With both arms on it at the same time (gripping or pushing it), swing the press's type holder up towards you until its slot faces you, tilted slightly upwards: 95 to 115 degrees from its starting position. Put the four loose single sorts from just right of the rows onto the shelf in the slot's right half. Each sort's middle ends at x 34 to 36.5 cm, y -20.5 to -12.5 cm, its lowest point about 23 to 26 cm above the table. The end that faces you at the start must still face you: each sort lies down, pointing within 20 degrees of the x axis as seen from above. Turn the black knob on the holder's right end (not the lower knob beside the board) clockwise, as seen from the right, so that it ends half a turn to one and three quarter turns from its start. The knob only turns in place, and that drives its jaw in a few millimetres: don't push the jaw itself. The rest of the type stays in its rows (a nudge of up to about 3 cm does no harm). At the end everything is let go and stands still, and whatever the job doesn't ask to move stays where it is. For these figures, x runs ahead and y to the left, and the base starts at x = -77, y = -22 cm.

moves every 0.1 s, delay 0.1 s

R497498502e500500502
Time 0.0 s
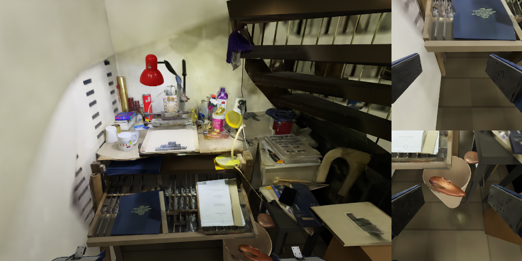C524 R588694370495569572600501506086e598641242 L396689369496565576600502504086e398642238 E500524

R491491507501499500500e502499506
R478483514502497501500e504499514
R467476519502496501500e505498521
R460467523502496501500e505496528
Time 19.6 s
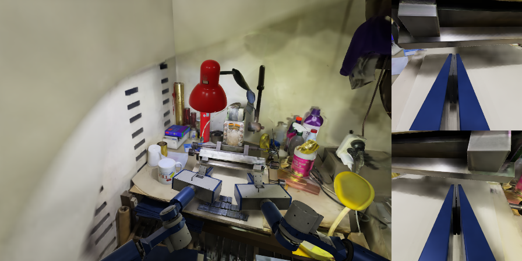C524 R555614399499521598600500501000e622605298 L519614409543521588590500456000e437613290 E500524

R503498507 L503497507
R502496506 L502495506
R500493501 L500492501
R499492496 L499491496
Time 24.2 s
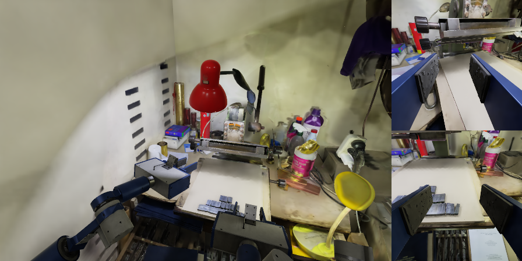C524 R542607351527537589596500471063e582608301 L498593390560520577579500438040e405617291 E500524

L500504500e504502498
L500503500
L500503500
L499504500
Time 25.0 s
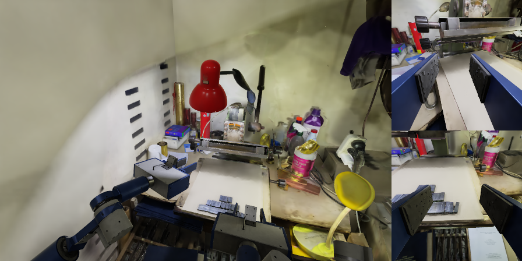C524 R542607351528537589595500470063e581609300 L498593390561520577579500438040e405617291 E500524

hold
R502505502
R505510504
R507515506
R508519507
R506516504
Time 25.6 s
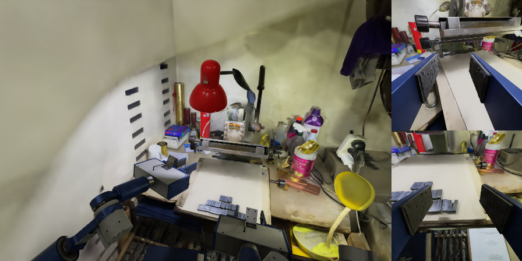C524 R543611352527537589595500470063e584611299 L498593390561520577579500438040e405617291 E500524

R503511501
R499506501
R497503501
R494502501
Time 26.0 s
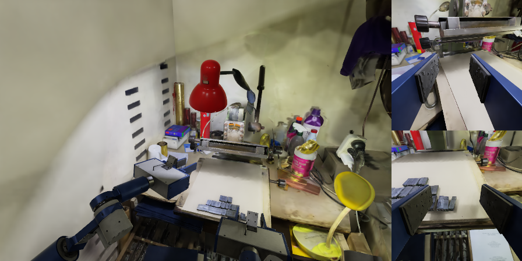C524 R544615354527537589595502470063e587613298 L498593390561520577579500438040e405617291 E500524

R493501502
R492501502
R492501502
R494500502
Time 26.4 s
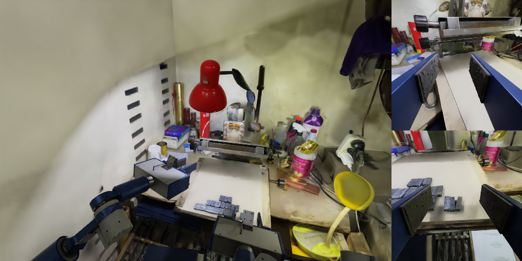C524 R542615355528536589595502469063e585613297 L498593390561520577579500438040e405617291 E500524

R496500501
R498496500
R500492499
R500493499
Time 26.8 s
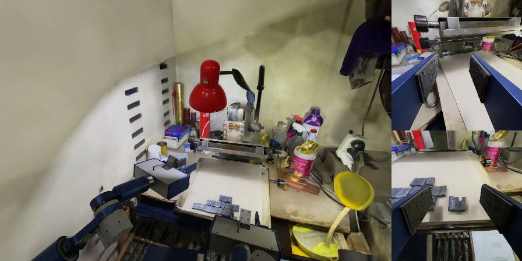C524 R541615355528537589595500470063e584612298 L498593390561520577579500438040e405617291 E500524

R500495500
R499497500500499500478
R498499499500499500478
R498500498500500500491
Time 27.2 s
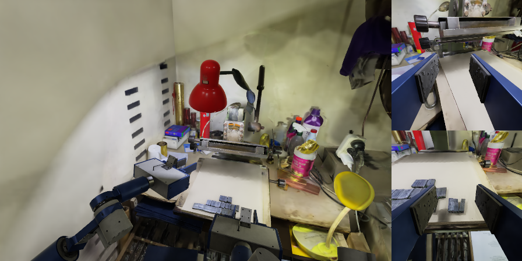C524 R541614355528537589596500470047e583611298 L498593390561520577579500438040e405617291 E500524

R499500498
hold
hold
hold
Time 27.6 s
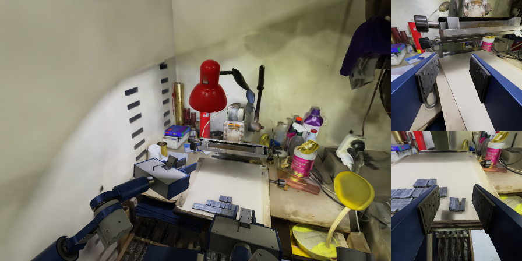C524 R540613354527537589596500471042e583611298 L498593390561520577579500438040e405617291 E500524

hold
R501500500
R503501499
R504503499
R503504500
R502506500
R501507500
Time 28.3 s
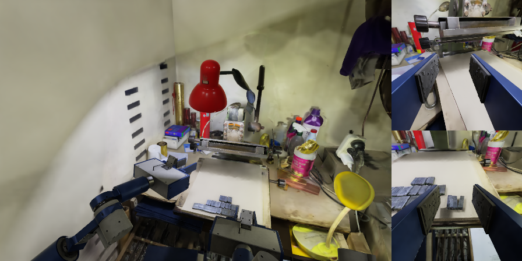C524 R541614354527538589596500471042e584612298 L498593390561520577579500438040e405617291 E500524

R500505500
R500503500
R500502500500500500495
R500501500500500501495
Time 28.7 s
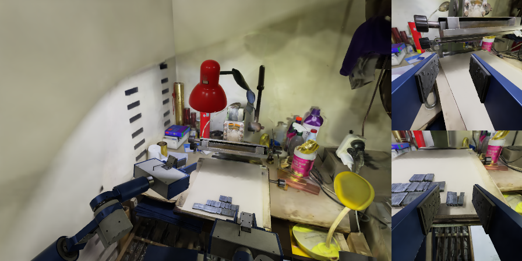C524 R541616354527537589596500471041e584613297 L498593390561520577579500438040e405617291 E500524

R500500500500500501495
R500500500500500500495
R500500500500500500495
R500500500500500500495
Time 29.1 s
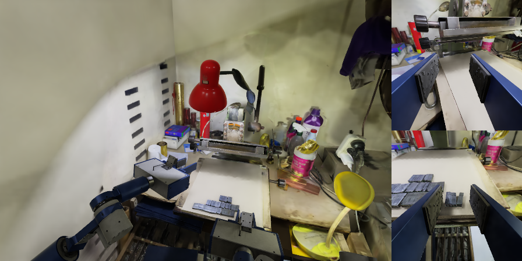C524 R541616354527537589596500471035e585613297 L498593390561520577579500438040e405617291 E500524

R500500500500500500495
R500500500500500500495
R500500500500500500495
R499500500500499500495
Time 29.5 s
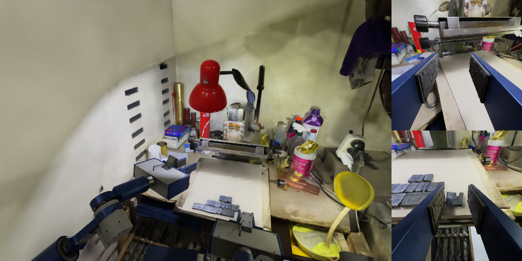C524 R541616354527537589596500470029e585613297 L498593390561520577579500438040e405617291 E500524

R500500500500500500495
R500500500500500500495
R500500500500500500495
R500500500500500501495
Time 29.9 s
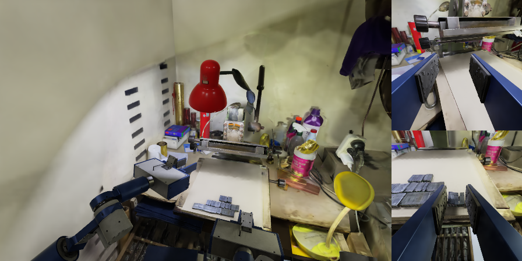C524 R541616354527537589596500471023e585613297 L498593390561520577579500438040e405617291 E500524

R499500500500500501495
R499500500500500500495
R500500500500500500495
R500500500500500500507
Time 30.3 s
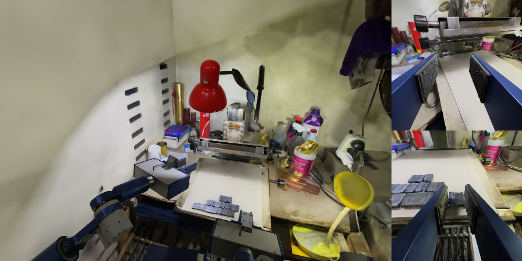C524 R541616354527537589596501470021e585613297 L498593390561520577579500438040e405617291 E500524

hold
hold
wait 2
R500498501
R501495501
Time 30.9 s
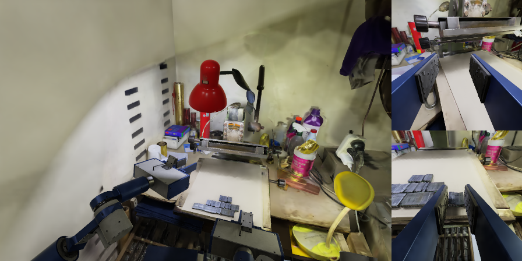C524 R541616354527537589596501470021e585613297 L498593390561520577579500438040e405617291 E500524

R502489505499500500500
R503484510498500500500
R504477517496500501500
R505473523495500502500
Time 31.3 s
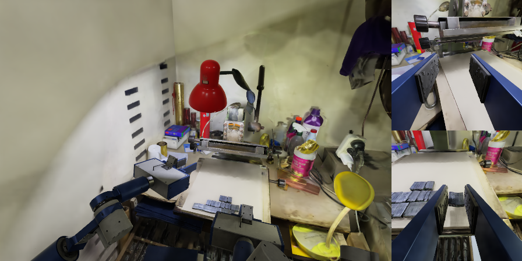C524 R542612357527540588596500471021e584610300 L498593390561520577579500438040e405617291 E500524

R506468530494499502500
R507466534492499502500
R508465537492500503500
R508465538492500503500
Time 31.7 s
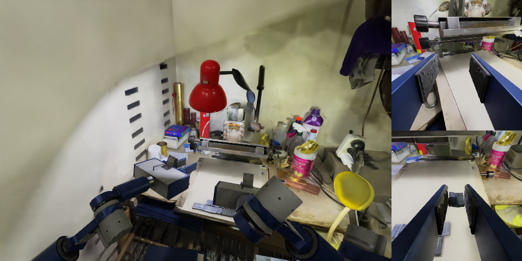C524 R543600368525548584596499472021e583602306 L498593390561520577579500438040e405617291 E500524

R508466537492500503500
R507466536492500503500
R505471530493500502500
R505476525495500502500
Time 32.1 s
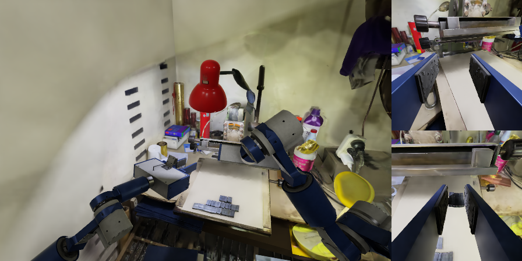C524 R547587384523559577596499472021e580588313 L498593390561520577579500438040e405617291 E500524

R503484517497499501500
R503489511498500501500
R501495505
R500498501
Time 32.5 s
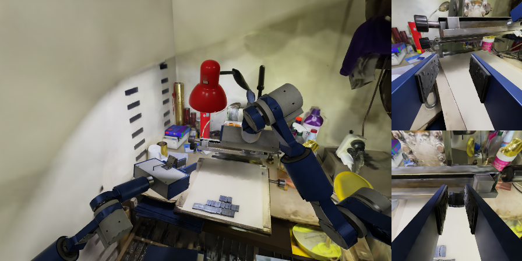C524 R548579392522564574596500472021e578579316 L498593390561520577579500438040e405617291 E500524

hold
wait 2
R501500502499499500500
R502502505498499500500
R503504507
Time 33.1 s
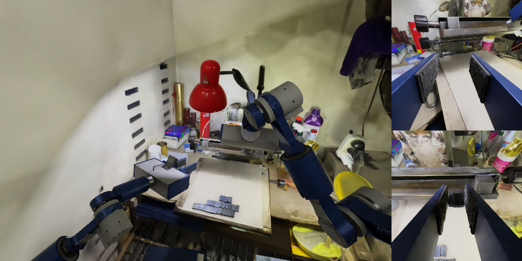C524 R548579392521565573596499473021e578579316 L498593390561520577579500438040e405617291 E500524

R503504508499499499500
R502505507
R502505505
R502504503
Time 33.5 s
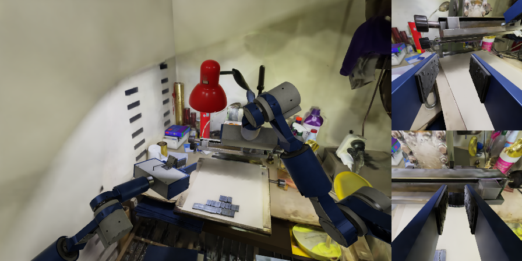C524 R548581395520566573597498474021e578579316 L498593390561520577579500438040e405617291 E500524

R502503503
R501502502
R501502502
R500501501
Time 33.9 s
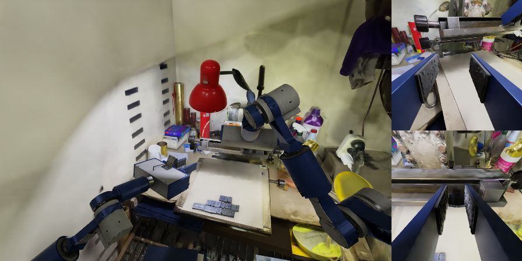C524 R548582396520566573597498474021e579579316 L498593390561520577579500438040e405617291 E500524

hold
hold
hold
R501500500500501500514
R501500500500500500511
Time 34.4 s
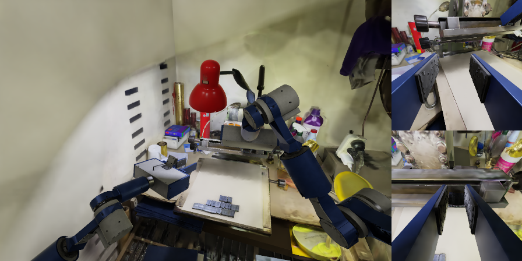C524 R548582397520565573597498474021e579579316 L498593390561520577579500438040e405617291 E500524

hold
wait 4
R499499499
R499497498500501500500
R499494496
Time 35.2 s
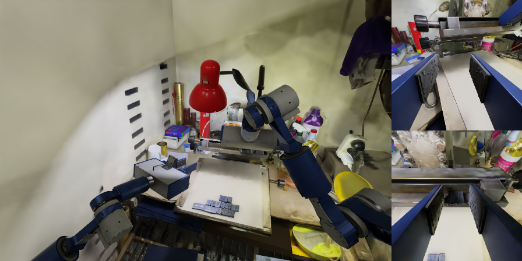C524 R549582396521566572597498474032e579579316 L498593390561520577579500438040e405617291 E500524

R498493493
R500491490500496499500
R503490489501491497500
R508492489502485495520
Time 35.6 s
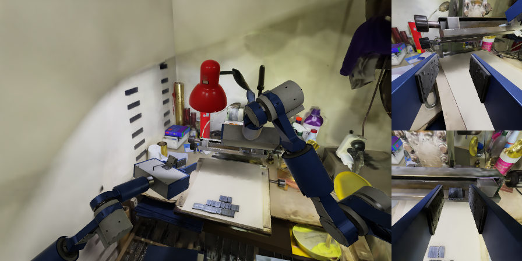C524 R548579393519565573597497478032e581579317 L498593390561520577579500438040e405617291 E500524

R512494488502480493520
R518496489503474491507
R521498489504469490500
R524499490505468489500
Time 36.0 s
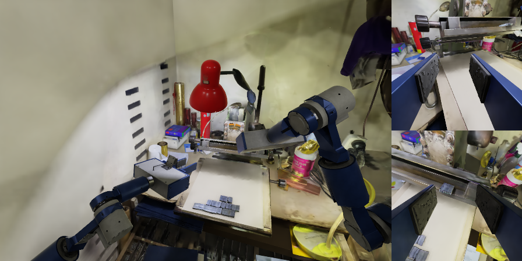C524 R554577388499561579598486512052e597584316 L498593390561520577579500438040e405617291 E500524

R524499490505468489500
R524499491505468490500
R525499493506468490500
R526500497508469492500
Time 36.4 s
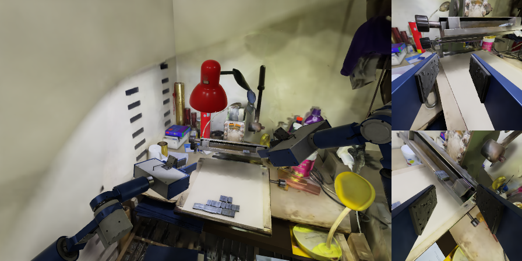C524 R561576385473557577581471550052e621589310 L498593390561520577579500438040e405617291 E500524

R527501501509469494500
R529502505511469495500
R529502508512469497500
R528503509512470499500
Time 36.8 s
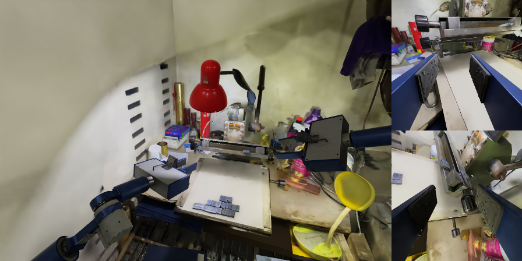C524 R574576386440550563540450577052e641592298 L498593390561520577579500438040e405617291 E500524

R528502510512470500500
R522503509513474503500
R516503508515477506500
R508506506515482509500
